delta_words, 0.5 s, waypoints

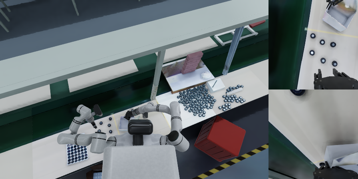R -118 1342 496, -67 74 1, -6 -3 -100, 2. L -366 1252 394, 0 100 0, 51 0 -86, 43. Camera 1409, -2 86 51, 100 2 0

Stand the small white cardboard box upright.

R left 5 down 5 near 7 tipnear 2 ccw 6 tipleft 4 close 2 L right 0 tipaway 0 open 1
